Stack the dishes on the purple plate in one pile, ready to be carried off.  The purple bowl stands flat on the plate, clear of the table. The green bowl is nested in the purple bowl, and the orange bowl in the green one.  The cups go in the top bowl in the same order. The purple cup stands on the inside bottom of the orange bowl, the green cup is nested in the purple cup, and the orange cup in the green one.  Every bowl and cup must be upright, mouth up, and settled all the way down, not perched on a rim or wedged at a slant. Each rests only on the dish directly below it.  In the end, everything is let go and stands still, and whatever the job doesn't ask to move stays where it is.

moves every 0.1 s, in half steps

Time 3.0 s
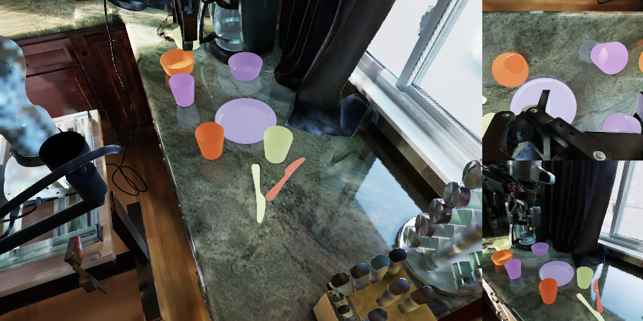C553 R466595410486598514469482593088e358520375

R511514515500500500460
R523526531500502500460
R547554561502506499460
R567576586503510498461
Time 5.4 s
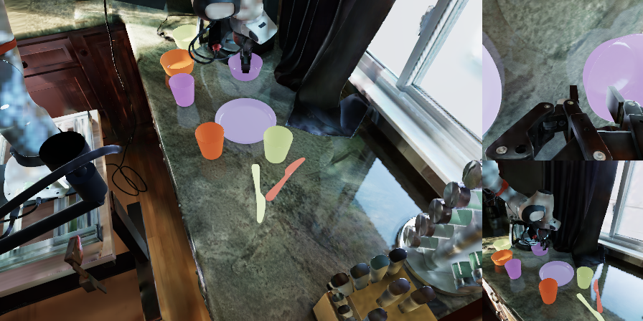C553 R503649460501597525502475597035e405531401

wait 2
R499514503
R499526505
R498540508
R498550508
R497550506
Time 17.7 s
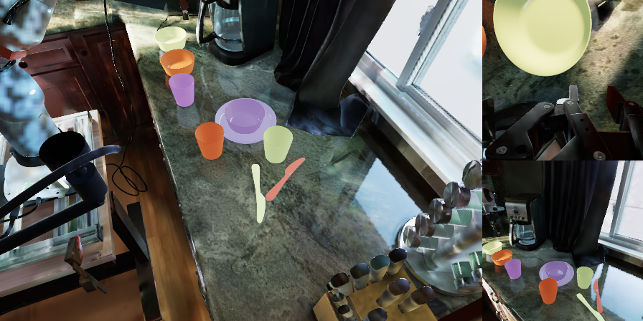C553 R447649538505597474485526595035e404562443

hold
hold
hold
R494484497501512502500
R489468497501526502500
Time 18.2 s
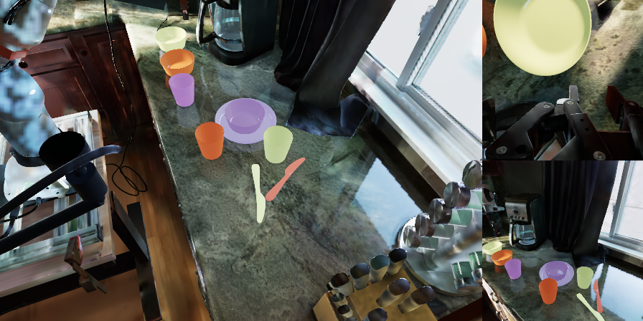C553 R447648538505596474488526596035e404562443

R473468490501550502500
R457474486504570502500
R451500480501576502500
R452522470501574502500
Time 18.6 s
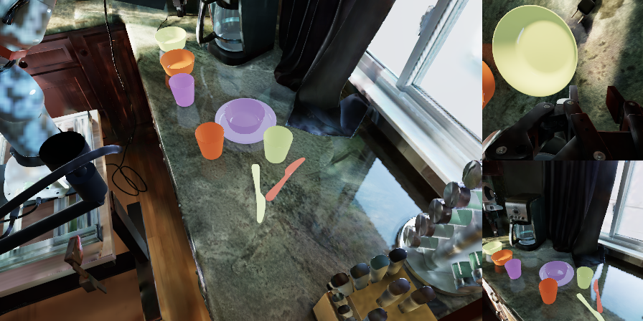C553 R442646538496597475518525595035e404562443

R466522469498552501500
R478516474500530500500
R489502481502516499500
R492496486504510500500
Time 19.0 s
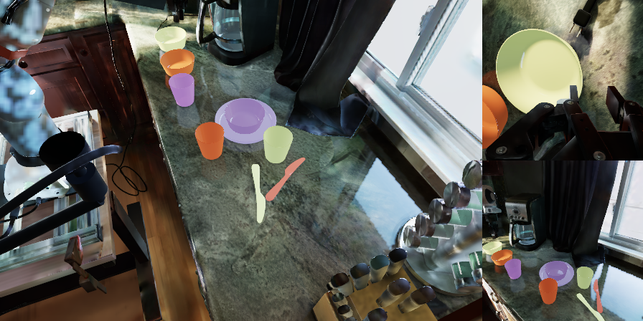C553 R440649535492596474532528591035e404561442

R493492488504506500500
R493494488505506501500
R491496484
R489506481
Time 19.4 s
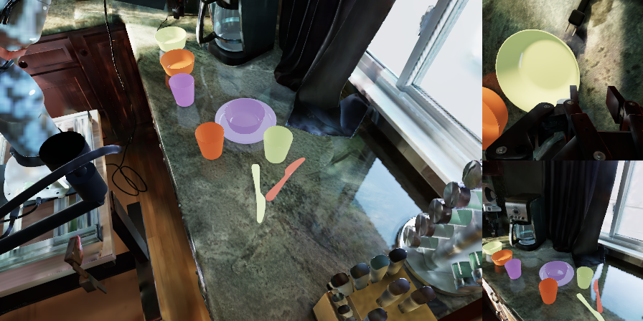C553 R440646536492597478535524590035e404558441

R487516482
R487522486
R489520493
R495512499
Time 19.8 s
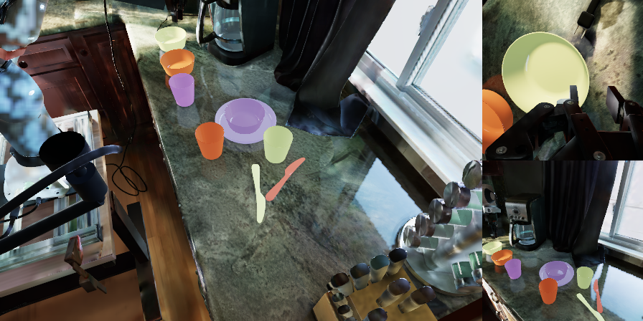C553 R439648533491597476535525590035e404556439

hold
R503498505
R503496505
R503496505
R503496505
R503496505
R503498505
